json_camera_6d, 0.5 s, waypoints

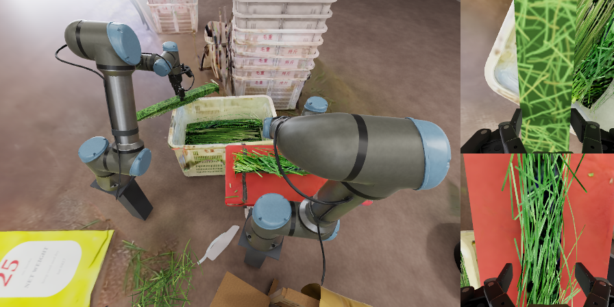R 302 11 1021, -1 62 78, 3 78 -62, 87. L -312 -348 1332, -1 62 78, 55 66 -52, 70. Camera 1305, 0 -62 -79
{"right": {"position": [0.302, 0.011, 1.021], "rotation": [0.999, -0.016, 0.030, 0.031, 0.784, -0.620], "gripper": 0.087}, "left": {"position": [-0.312, -0.348, 1.332], "rotation": [0.837, -0.424, 0.344, 0.546, 0.658, -0.518], "gripper": 0.070}}

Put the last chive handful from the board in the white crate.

{"right": {"position": [0.305, 0.015, 1.019], "rotation": [0.999, -0.015, 0.030, 0.030, 0.784, -0.619], "gripper": 0.087}, "left": {"position": [-0.112, -0.343, 1.332], "rotation": [0.974, -0.171, 0.147, 0.226, 0.761, -0.608], "gripper": 0.070}}
